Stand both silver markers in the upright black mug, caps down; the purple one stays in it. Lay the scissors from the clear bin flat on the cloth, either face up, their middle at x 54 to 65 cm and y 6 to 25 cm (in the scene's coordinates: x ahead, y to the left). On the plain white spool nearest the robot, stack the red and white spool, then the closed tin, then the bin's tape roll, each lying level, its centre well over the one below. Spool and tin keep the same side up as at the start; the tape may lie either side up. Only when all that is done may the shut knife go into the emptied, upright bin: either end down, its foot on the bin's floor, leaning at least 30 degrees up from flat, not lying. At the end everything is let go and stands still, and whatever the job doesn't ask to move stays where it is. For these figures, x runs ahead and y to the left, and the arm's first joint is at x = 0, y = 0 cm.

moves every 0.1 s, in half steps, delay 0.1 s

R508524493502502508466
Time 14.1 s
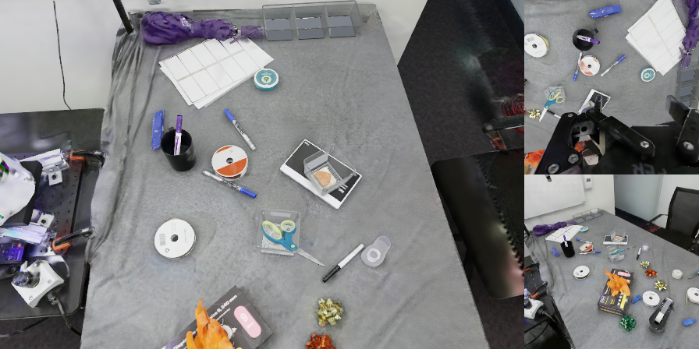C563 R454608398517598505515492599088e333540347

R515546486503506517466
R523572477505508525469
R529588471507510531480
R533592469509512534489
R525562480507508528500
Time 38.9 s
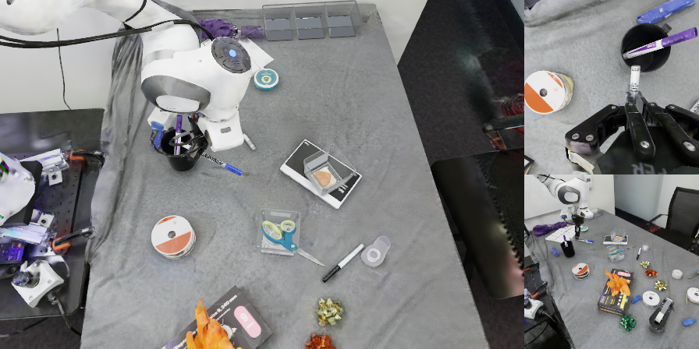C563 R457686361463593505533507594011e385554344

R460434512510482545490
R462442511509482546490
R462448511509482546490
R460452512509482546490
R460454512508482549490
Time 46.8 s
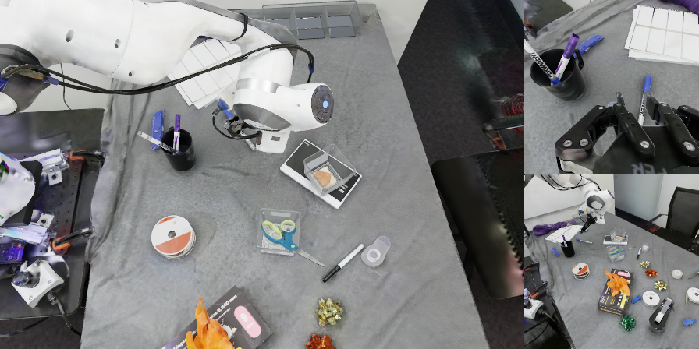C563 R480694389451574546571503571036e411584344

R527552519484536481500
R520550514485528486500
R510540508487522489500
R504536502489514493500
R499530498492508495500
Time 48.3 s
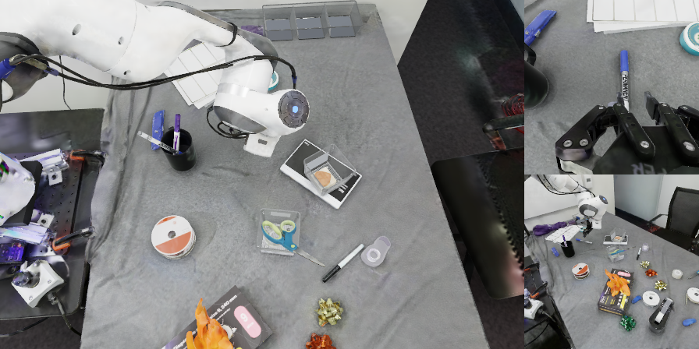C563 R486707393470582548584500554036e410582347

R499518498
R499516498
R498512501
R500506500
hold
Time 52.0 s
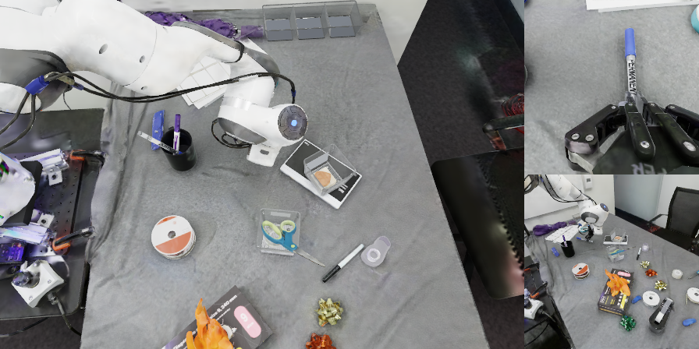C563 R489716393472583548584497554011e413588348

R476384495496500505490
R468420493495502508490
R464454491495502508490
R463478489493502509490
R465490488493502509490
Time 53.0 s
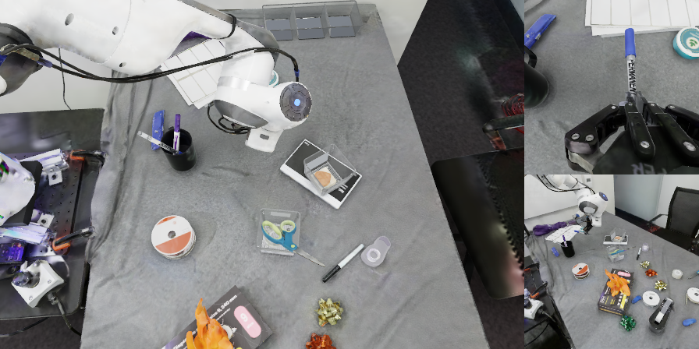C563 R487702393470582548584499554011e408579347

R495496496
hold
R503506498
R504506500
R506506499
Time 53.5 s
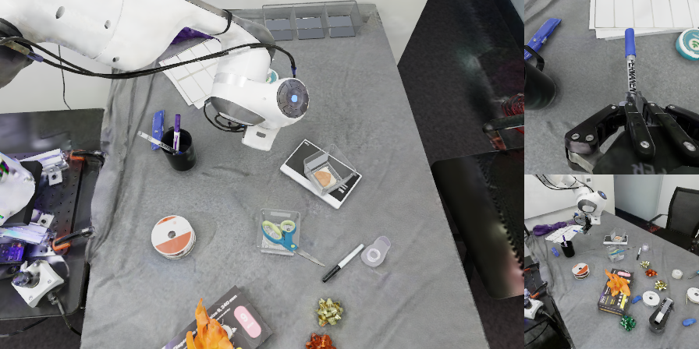C563 R485701392470583547585501553011e407577347

R507506500
R507504500
R507504503
R507504503
R507504503
R498490497491500493490
R491476489484500489490
R476454479473498481490
R458430472463500478490
R442412465457500474490
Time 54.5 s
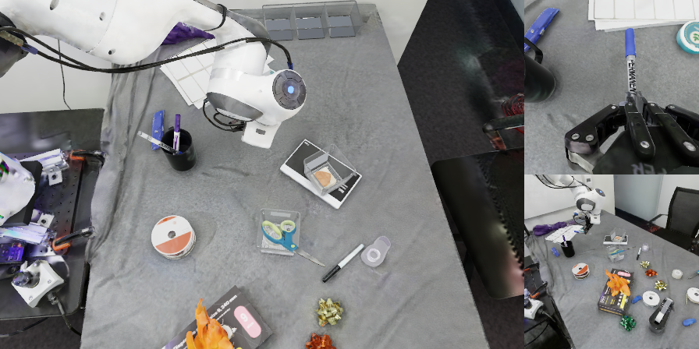C563 R487699390476589539584500554011e403572349

R433402461456500473490
R426402458455502471490
R424406454457502470490
R423412453457502470490
R423414453458502472490
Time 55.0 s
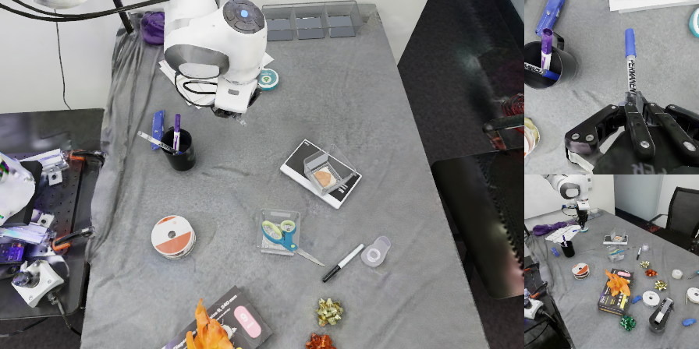C563 R479683383492599511584501555011e385556354

R425418452459502471490
R426418453459500471490
R426420453461500470490
R426422453461500470490
R423428453463500469490
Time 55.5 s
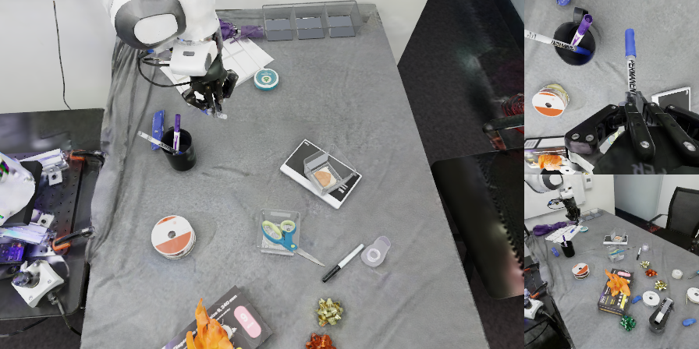C563 R470670375510598481584502555011e367546352

R422432451462500471490
R418448451463500473490
R420460455464500475490
R430488467471500478490
R439512480476500484490
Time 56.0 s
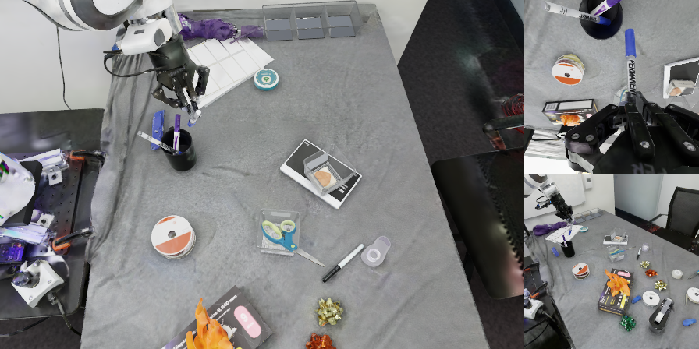C563 R459662366527587459584500555011e354541347

R456534493487500489490
R468544501492500495490
R479552508
R488558514
R492562518
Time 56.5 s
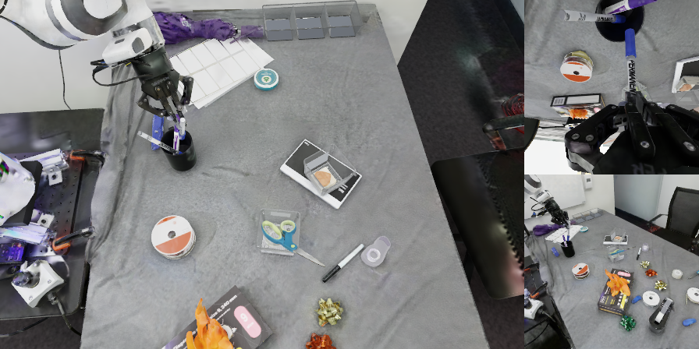C563 R453670365530583453584500554011e354541348

R493564520
R497548518
R497544518
R499538517
R500534516
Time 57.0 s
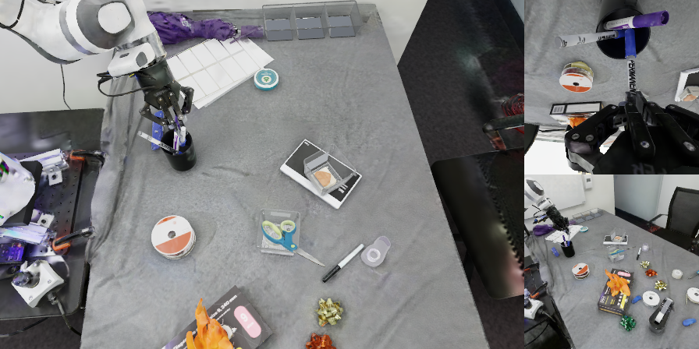C563 R451679366530583453584501554011e359543351

R502526515
R502524515
R505520516
R505520516
R505520516
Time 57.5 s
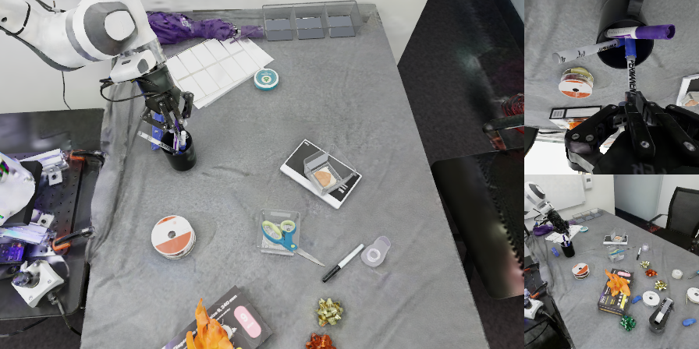C563 R450683366530583453584501554011e363544353

R506522518
R506520518
R507514517
R506508515
R506504515
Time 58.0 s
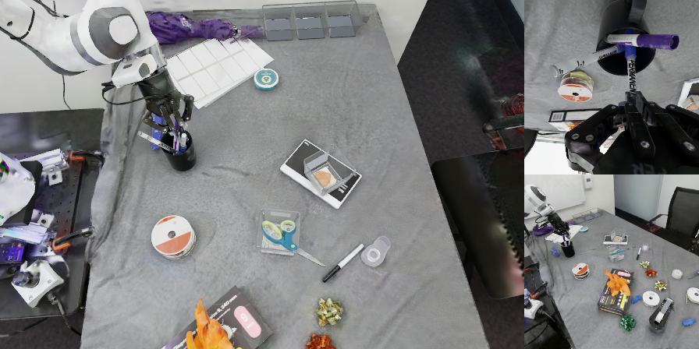C563 R450686367530583453584501554011e365545354

R506500515
R507500512
R504502507
hold
hold
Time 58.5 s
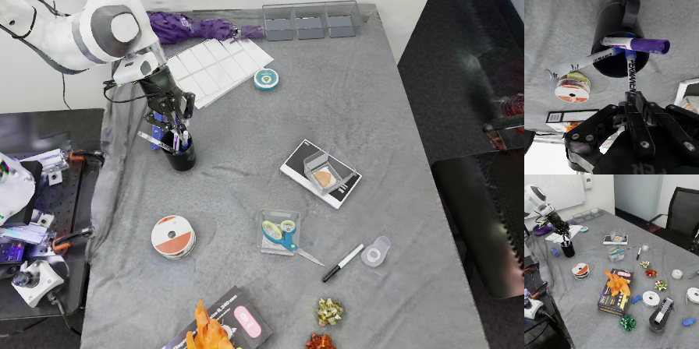C563 R451686369531583453584500555011e365545355

hold
hold
hold
hold
R501498497500500500525
R501498497500500500525
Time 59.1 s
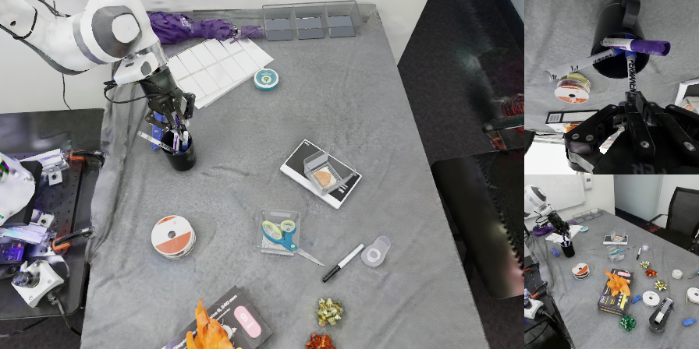C563 R451687369530583453584500555012e366545355

R500498500500500500524
R500498500500500500515
R500498500500500500506
hold
hold
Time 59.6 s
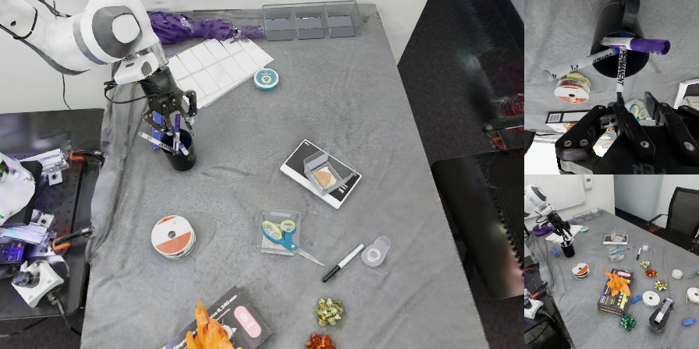C563 R451687369531583453584500555036e365545355

R491478512
R484458524
R475434533
R468412536
R490408503495498508500
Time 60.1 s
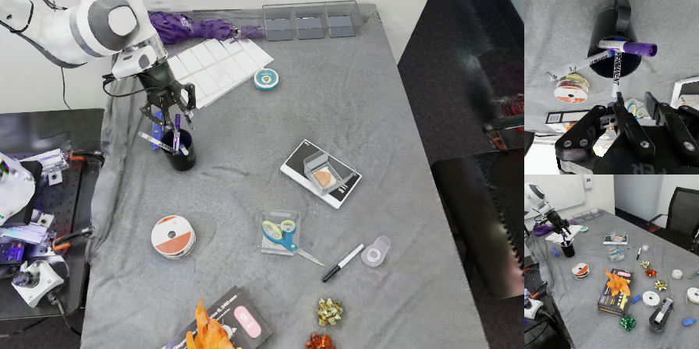C563 R450681373531583454584498554036e362544354

R513410471495496512500
R536434444496494516500
R551460425496494516500
R557480420497496518500
R559492423497496518500
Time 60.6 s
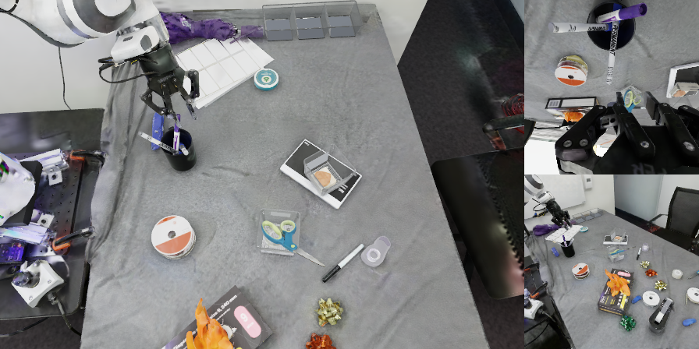C563 R457669365529583453583503556036e357542350

R561500431499496517500
R564504436499496517500
R568508439500494519500
R572512437500494519500
R573512438501494518500
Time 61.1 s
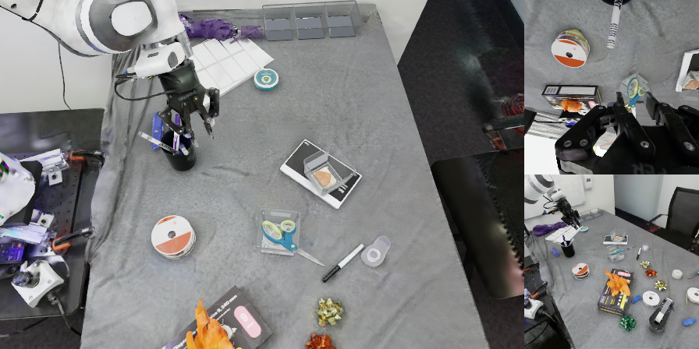C563 R469667352523585452581510557036e363544348

R574514437500494516500
R574516437500494516500
R574518437500494516500
R574520437500494516500
R576522436500494516500
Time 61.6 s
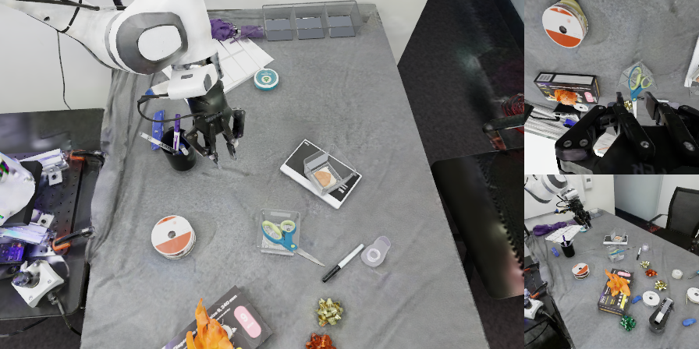C563 R481668338518586452579516559036e372547348

R577524438500494516500
R577526438500494516500
R577528438500494516500
R577528438500494516500
R576530436499494517500
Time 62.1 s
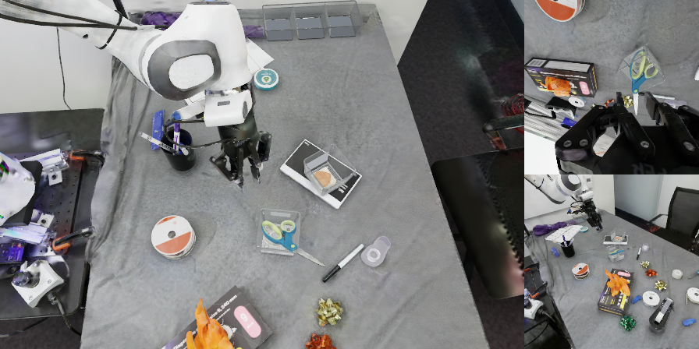C563 R494671326514587452577521560036e383553347

R576532436499494517500
R574532437499494517500
R573534438497496518500
R573534438497496518500
R574536440497496518500
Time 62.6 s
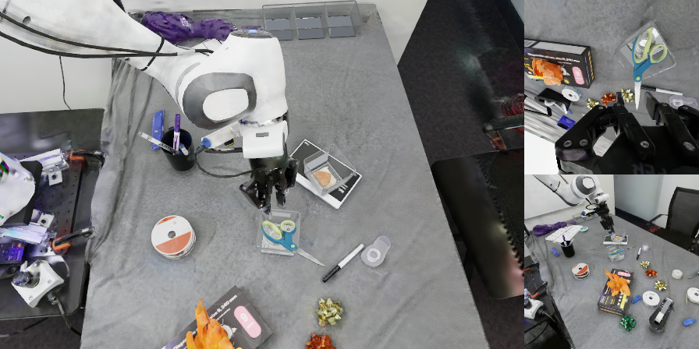C563 R507675313509587452574526562036e395562344

R570540445499494517500
R564542451499494517500
R554542461499496514500
R546538472499496514500
R537532485500496512500
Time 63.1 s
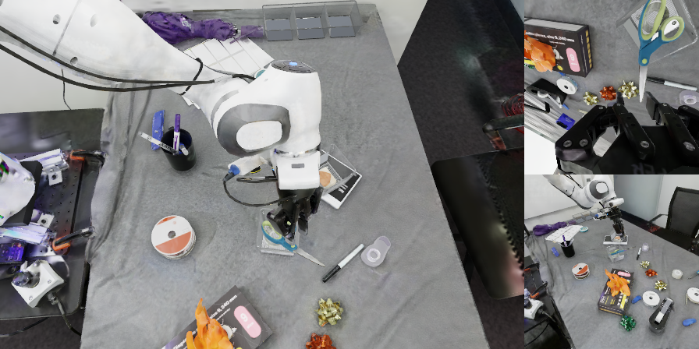C563 R517681301505587450572531562036e404573341

R527530495502496511500
R517530501501496509500
R509528507501496509500
R505528509502498508500
R505526509502498508500
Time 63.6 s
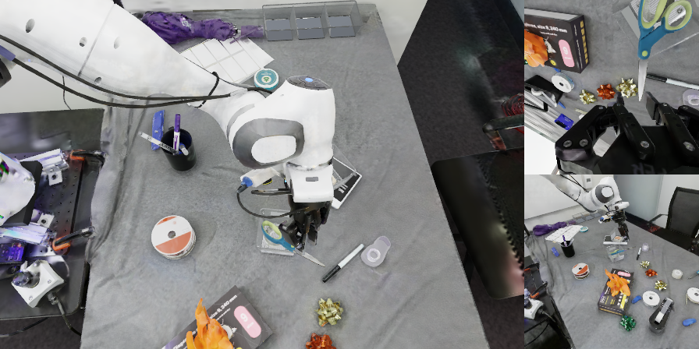C563 R521685299505586450571532562036e409579340

R504526507502498508500
R504524507502496508500
R501520509502496508500
R500514512502496508500
R499510514502496508500
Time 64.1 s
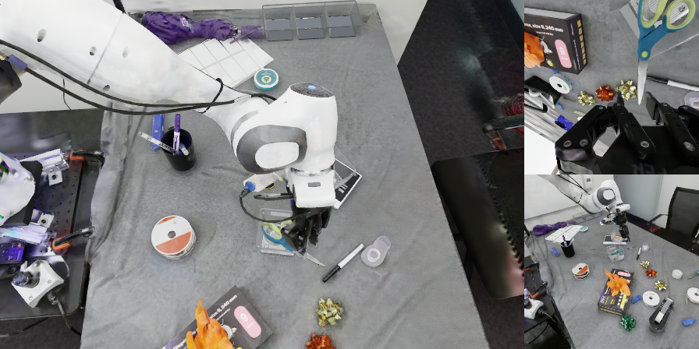C563 R522688298504586450571533562036e410582340

R499508514502496508500
R498508515502498508500
R496508514502498508500
R498506513501498506500
R499504510
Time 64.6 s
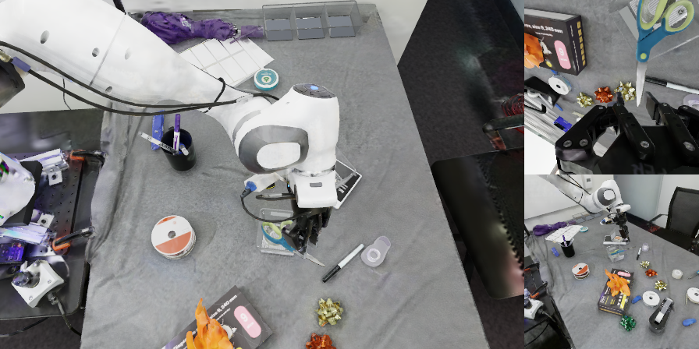C563 R522688299503587451570534563036e410582340

R499502505
hold
hold
hold
R498498497
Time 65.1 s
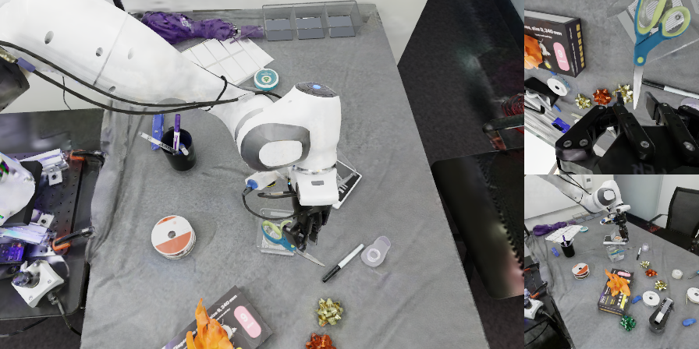C563 R522689300502587451569535564036e411583340

R498498497
R498498497
hold
hold
hold
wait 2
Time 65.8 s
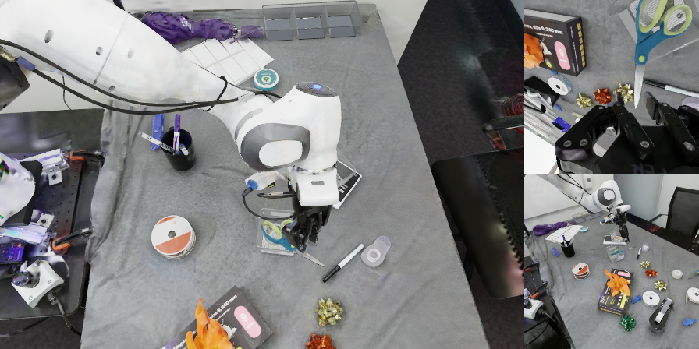C563 R522689300502587450569535563036e411584340

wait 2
R499524498
R501548497503500501500
R502560496
R507564496
R511556496
R516546495501500495500
R519538496503500493500
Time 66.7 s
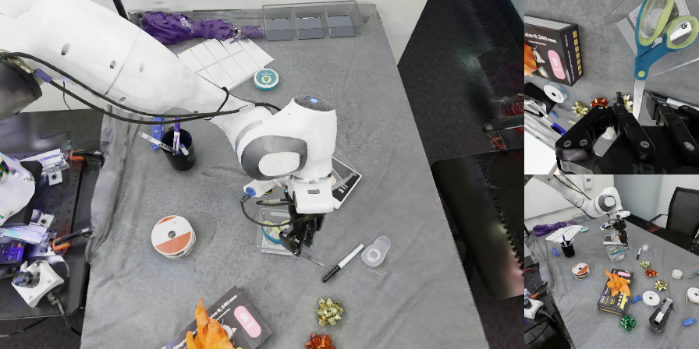C563 R520699299500587451567536564036e413587341

R519534496503502493500
R517524497501502495500
R519516496501502495500
R519510496500502493500
R517506497500502493500
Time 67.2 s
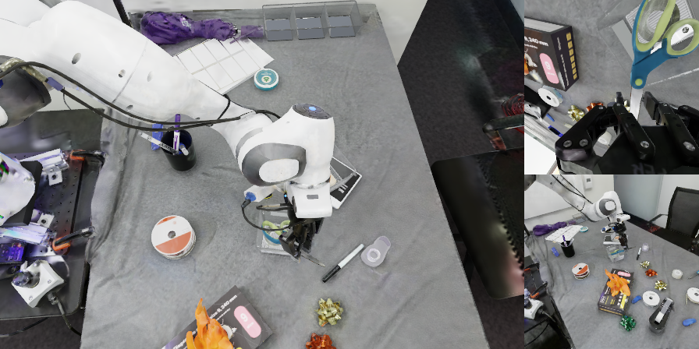C563 R520702300500587451567536565036e414590340

R516504495500502493500
R514504496501502495500
R511504496501502495464
R509504495501502497464
R506504499501502497468
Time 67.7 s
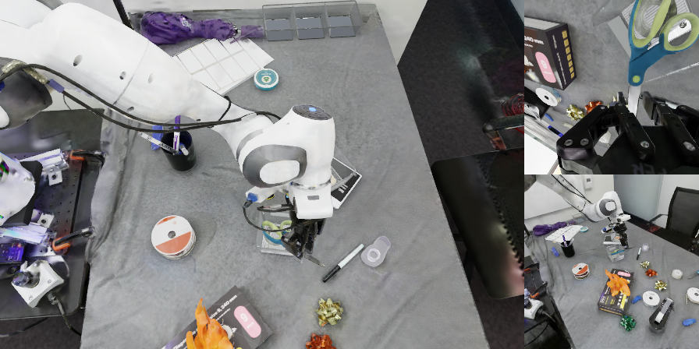C563 R522703299502587452569534564023e414590340

R503502501500500500477
R500490504500500500484
R498478504500500500484
R498466504500500500484
R493454504
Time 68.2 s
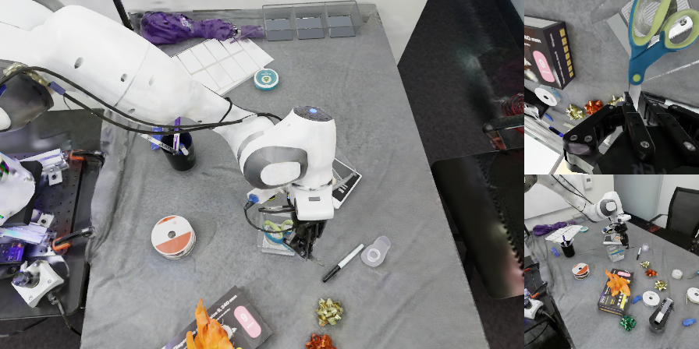C563 R523702299502587452569533564016e414590340

R490446503
R485440502
R480426502
R476416503
R473410505501498506490
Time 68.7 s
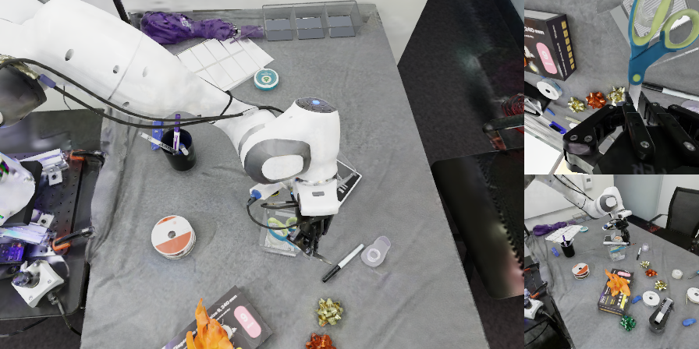C563 R525694298504587451571532563016e413587340

R471410506502498508490
R467432508501496509490
R466458509502496511490
R466478509503496510490
R465490507503496510490
